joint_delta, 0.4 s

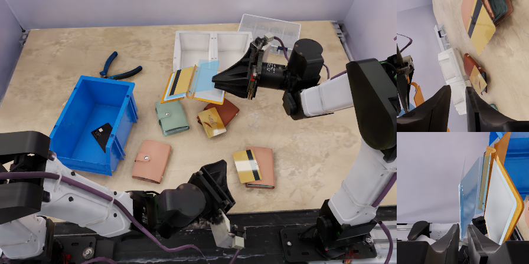R joints 9 103 42 61 -67 90, 328 -78 202, 24 97 0, -2 0 -100, 9. L joints -84 99 31 43 -28 82, 153 -77 96, 54 -75 -38, -18 34 -92, 17. Camera -119 -15 702, 53 -2 -85, -4 -100 0

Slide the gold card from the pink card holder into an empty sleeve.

R500500500500500500496 L434642589530371407502
